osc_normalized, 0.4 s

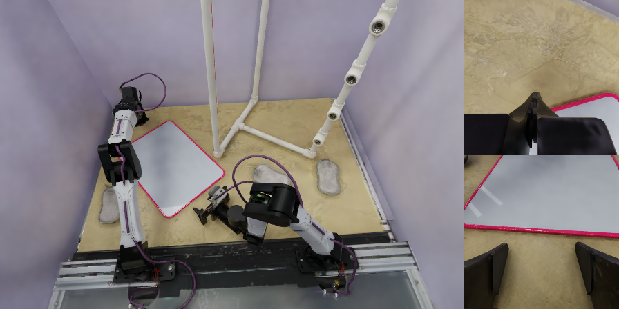R 238 112 17, 69 72 -7, 72 -69 -3, 89. L 630 404 48, 62 24 -75, 39 -92 2, 0. Camera -158 10 915, 56 -2 -83, -5 -100 -2

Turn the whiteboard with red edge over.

[0.000, 0.000, 0.004, 0.000, 0.000, 0.000, -1.00, -0.050, 0.001, -0.101, -0.004, 0.052, -0.019, 1.00]
